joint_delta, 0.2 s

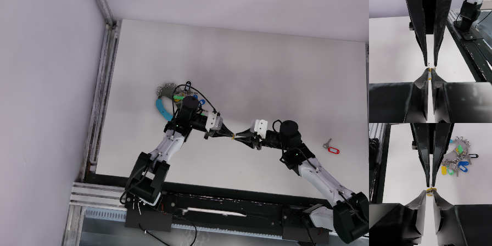R joints 32 85 45 18 -48 -16, 269 2 171, 12 96 -25, 99 -13 -1, 8. L joints -20 95 47 23 79 22, 276 39 169, -16 -98 -7, -99 16 3, 2. Camera 11 173 1369, 23 3 -97, 11 -99 0

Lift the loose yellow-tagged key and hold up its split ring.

R500500500501500502499 L500500500500499500498
